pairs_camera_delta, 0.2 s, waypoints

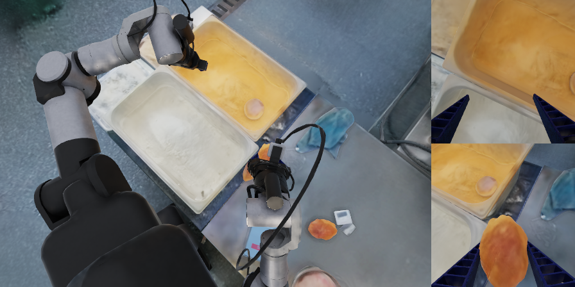R 178 46 790, 15 -47 87, 98 21 -5, 66. L -102 -285 839, 11 -11 99, 96 27 -8, 103. Camera 958, 0 -28 -96

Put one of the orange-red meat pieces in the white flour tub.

R: position x=-60 y=-25 z=+5 rotation rx=+0.0 ry=-1.9 rz=-6.7 grip=-3 | L: position x=+0 y=+0 z=+0 grip=+1
